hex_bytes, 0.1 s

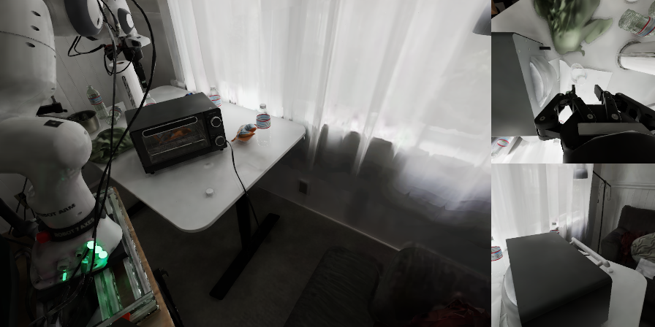R -507 388 1118, 0 100 1, -46 0 89, 50. Camera 632, -4 63 78, 100 6 0

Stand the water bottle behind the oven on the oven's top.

8047F98618008008006E7
